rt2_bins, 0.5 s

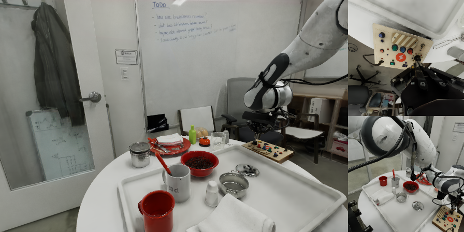R 706 -341 76, 13 -17 -98, 95 31 7, 0. Camera 225 436 415, 85 -46 -25, -48 -88 -3

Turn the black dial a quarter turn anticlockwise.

0 134 135 128 123 131 130 255
